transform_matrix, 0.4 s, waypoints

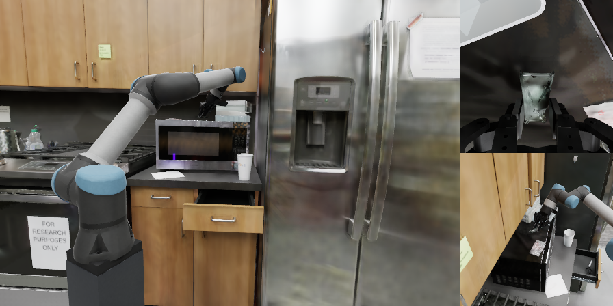R 786 206 348, 9 64 -77, -99 13 0, 24. Camera -367 -577 300, 88 45 -13, 46 -89 3
matrix: -0.100 -0.991 0.090 0.786 -0.759 0.135 0.637 0.206 -0.644 -0.005 -0.765 0.348; gripper: 0.024

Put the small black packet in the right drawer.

matrix: -0.071 -0.990 0.123 0.778 -0.753 0.134 0.645 0.200 -0.655 -0.047 -0.754 0.381; gripper: 0.000
